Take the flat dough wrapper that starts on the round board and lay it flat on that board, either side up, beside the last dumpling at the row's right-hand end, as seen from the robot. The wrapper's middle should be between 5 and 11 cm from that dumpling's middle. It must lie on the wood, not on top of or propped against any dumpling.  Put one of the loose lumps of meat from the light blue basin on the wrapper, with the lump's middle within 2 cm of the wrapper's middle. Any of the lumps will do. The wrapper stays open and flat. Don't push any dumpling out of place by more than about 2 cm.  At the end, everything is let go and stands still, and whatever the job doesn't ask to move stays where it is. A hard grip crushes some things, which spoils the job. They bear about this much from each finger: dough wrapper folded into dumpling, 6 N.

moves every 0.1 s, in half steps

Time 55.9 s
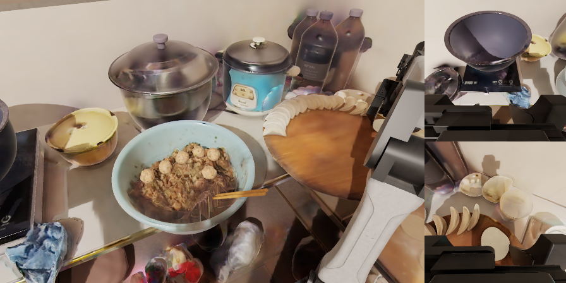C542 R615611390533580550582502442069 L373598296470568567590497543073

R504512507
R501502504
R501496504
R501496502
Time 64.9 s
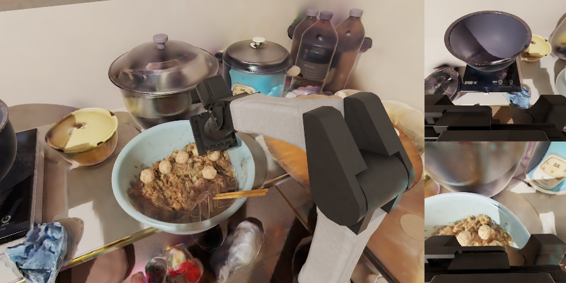C542 R494626377477580555593502536048 L373598296470568567590497543073

R501502502500498500495
R501502502500498500495
R502502499500498500495
R502502499500498500495
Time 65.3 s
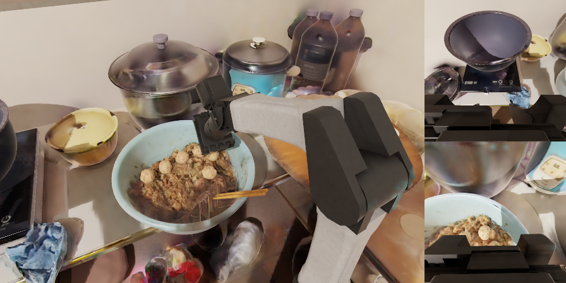C542 R494626377477580556593502536038 L373598296470568567590497543073

R502502499498500501495
R500500500500498500495
R498498501500498500495
R500498500500500500495
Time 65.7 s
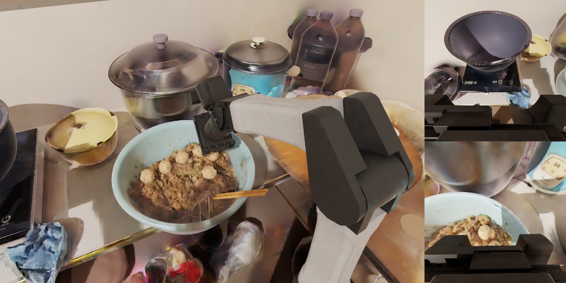C542 R494626377477580556593502536034 L373598296470568567590497543073

R500498500500500500495
R500498500500500500495
R500498500500500500495
R500498500500500500495
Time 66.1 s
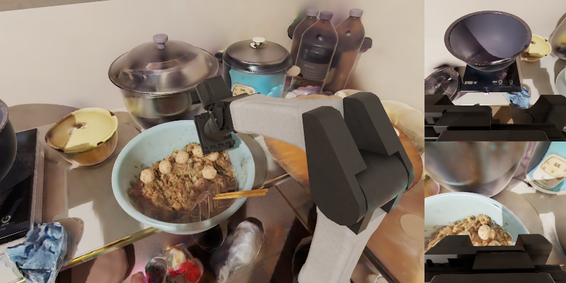C542 R494626377477580556593502536031 L373598296470568567590497543073

R500498500500500500508
R500484500
R500468500
R500444500
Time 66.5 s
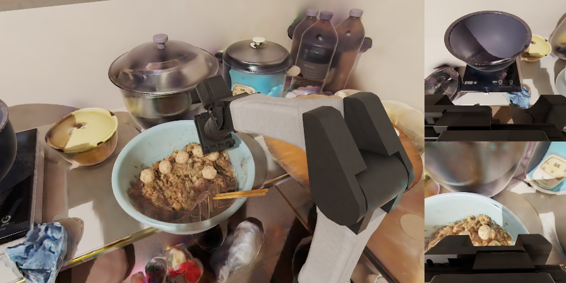C542 R494625377477580556593502536030 L373598296470568567590497543073

R500420500
R514400498500502500500
R531390492498506499500
R567392488495516497500
